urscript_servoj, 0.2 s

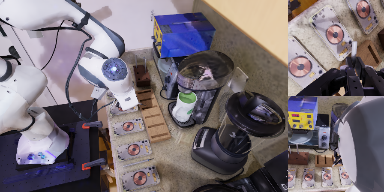R joints -30 -21 35 -162 59 136 -10, 371 85 130, 11 44 -89, 55 72 42, 8. Camera 324 -455 749, 15 65 -75, 97 -23 0
servoj([-0.5309, -0.3593, 0.6030, -2.8195, 1.0274, 2.3769, -0.1783])
rq_move(230)

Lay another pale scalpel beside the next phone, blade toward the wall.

servoj([-0.6263, -0.3481, 0.6245, -2.8857, 0.7106, 2.5262, -0.3922])
rq_move(255)
